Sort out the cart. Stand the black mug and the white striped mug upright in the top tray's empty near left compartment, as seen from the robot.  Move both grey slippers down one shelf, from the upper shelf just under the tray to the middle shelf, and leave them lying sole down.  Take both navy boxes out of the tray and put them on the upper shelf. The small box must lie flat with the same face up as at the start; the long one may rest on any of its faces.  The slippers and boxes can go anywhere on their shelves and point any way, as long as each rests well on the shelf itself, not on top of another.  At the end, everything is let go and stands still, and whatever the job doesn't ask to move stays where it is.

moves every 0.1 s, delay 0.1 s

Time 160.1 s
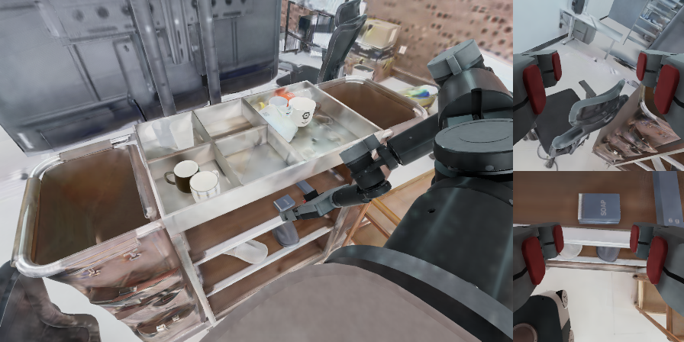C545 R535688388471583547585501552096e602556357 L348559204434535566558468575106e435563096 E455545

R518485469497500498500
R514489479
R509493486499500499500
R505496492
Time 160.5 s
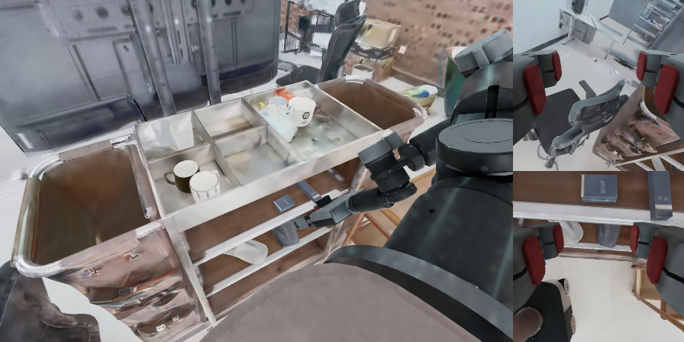C545 R542682376473586544585500552096e608552353 L348559204434535566558468575106e435563096 E455545

R501498499
hold
hold
hold
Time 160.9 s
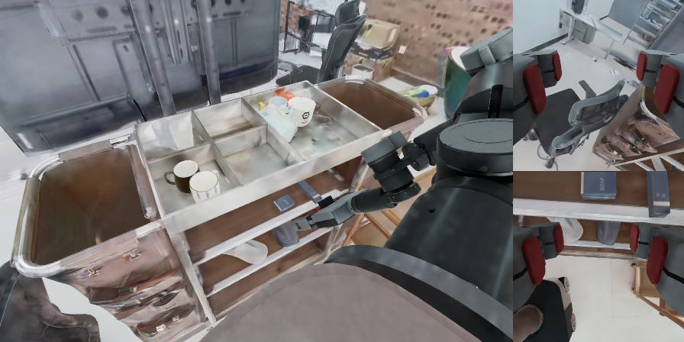C545 R543681376473586544585500552096e609551352 L348559204434535566558468575106e435563096 E455545

hold
hold
hold
hold
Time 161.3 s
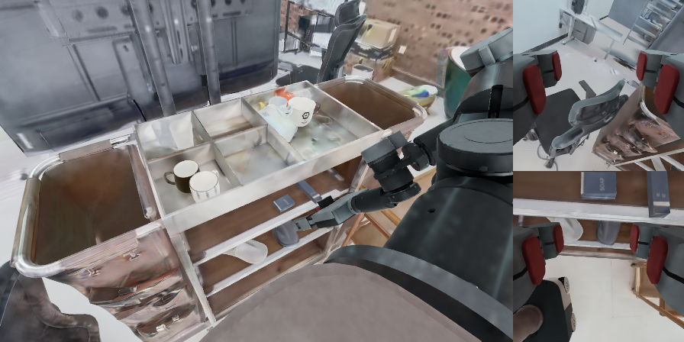C545 R543681376473586544585500552096e609551352 L348559204434535566558468575106e435563096 E455545

hold
hold
hold
hold
